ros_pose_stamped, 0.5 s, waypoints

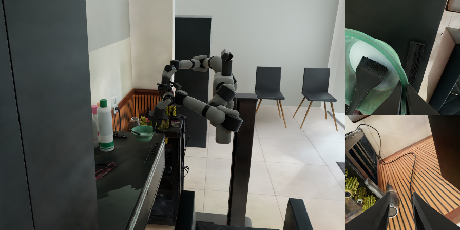R 373 -59 322, 11 23 -97, 40 88 26, 27. L 353 346 267, 25 3 -97, -96 -13 -26, 4. Camera 54 1790 891, 13 -93 -34, -99 -14 0
right_pose: {position: {x: 0.3728, y: -0.0593, z: 0.3223}, orientation: {x: 0.208, y: 0.970, z: 0.126, w: 0.028}}
right_gripper: {position: 0.0273}
left_pose: {position: {x: 0.3534, y: 0.3465, z: 0.2667}, orientation: {x: -0.747, y: 0.653, z: -0.085, w: 0.096}}
left_gripper: {position: 0.0040}

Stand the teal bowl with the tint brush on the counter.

right_pose: {position: {x: 0.3728, y: -0.0591, z: 0.3224}, orientation: {x: 0.208, y: 0.970, z: 0.126, w: 0.028}}
right_gripper: {position: 0.0283}
left_pose: {position: {x: 0.3806, y: 0.4269, z: 0.2586}, orientation: {x: -0.772, y: 0.623, z: -0.080, w: 0.101}}
left_gripper: {position: 0.0000}
